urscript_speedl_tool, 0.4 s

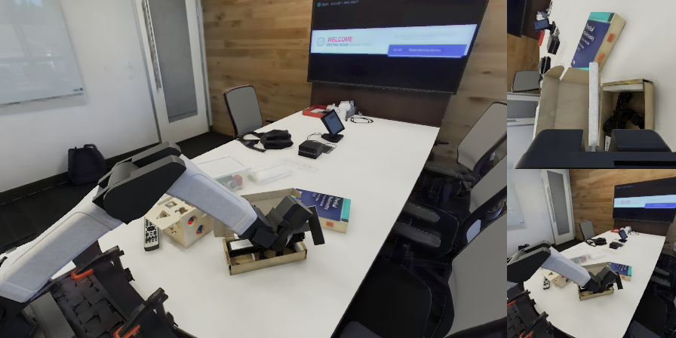R 55 495 577, 27 50 82, 22 80 -56, 3. Camera 652, 0 46 89, 100 1 0

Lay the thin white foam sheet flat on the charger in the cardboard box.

speedl(in_tool([-0.024, 0.044, 0.036, -0.01, 0.00, 0.00]), a=5)
rq_move(255)
